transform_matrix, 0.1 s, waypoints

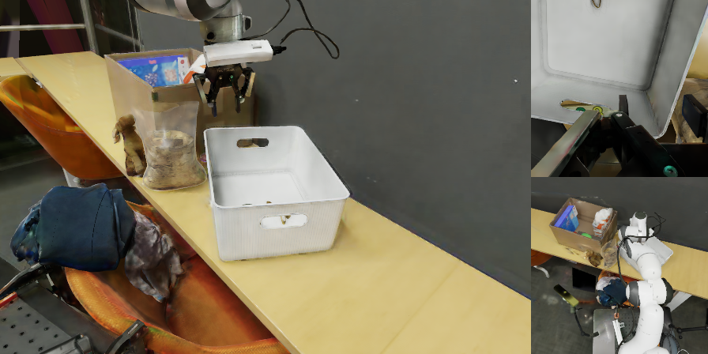R 773 14 258, 11 5 -99, -80 60 -6, 55. Camera 172 -446 549, 73 42 -54, 52 -85 5
matrix: -0.594 -0.797 0.112 0.773 -0.798 0.601 0.047 0.014 -0.105 -0.061 -0.993 0.258; gripper: 0.055

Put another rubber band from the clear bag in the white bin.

matrix: -0.578 -0.811 0.087 0.765 -0.810 0.583 0.059 0.040 -0.098 -0.036 -0.994 0.269
